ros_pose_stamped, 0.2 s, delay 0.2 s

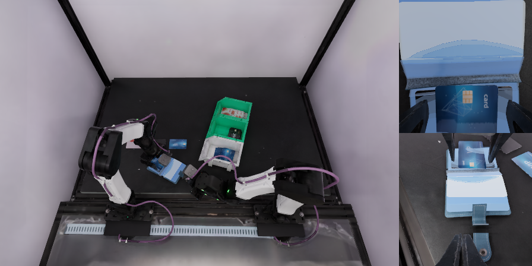R 120 66 72, 42 70 -58, 86 -51 0, 0. L 222 205 23, -20 -28 -94, -86 50 4, 66. Camera -182 -3 965, 51 3 -86, 2 -100 -2
right_pose: {position: {x: 0.1203, y: 0.0664, z: 0.0722}, orientation: {x: -0.770, y: -0.441, z: -0.401, w: 0.228}}
right_gripper: {position: 0.0000}
left_pose: {position: {x: 0.2225, y: 0.2047, z: 0.0233}, orientation: {x: 0.494, y: -0.852, z: 0.071, w: 0.159}}
left_gripper: {position: 0.0660}

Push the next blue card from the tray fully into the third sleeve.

right_pose: {position: {x: 0.1206, y: 0.0664, z: 0.0721}, orientation: {x: -0.770, y: -0.440, z: -0.402, w: 0.227}}
left_pose: {position: {x: 0.2356, y: 0.2261, z: 0.0465}, orientation: {x: 0.498, y: -0.861, z: 0.040, w: 0.096}}
left_gripper: {position: 0.0663}
